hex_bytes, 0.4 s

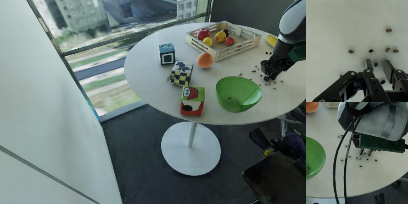R 459 457 526, 1 100 0, -99 1 -14, 26. Camera 471, -7 73 68, 100 10 0

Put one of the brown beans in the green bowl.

7FC80F80D8067FC83DB39
